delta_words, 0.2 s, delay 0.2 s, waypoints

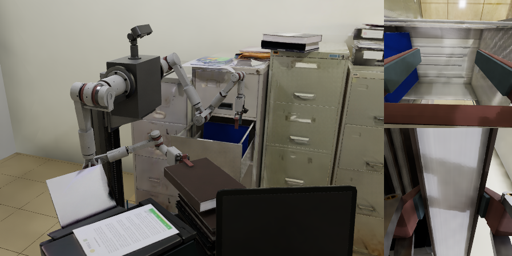R -6 702 1378, 50 0 -87, 1 -100 1, 48. L 282 734 2037, -2 100 1, -35 0 -94, 78. Camera 1007, 0 34 94, 100 0 0

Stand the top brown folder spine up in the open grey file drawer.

R up 4 near 1 tipnear 1 close 45 L left 1 down 1 away 3
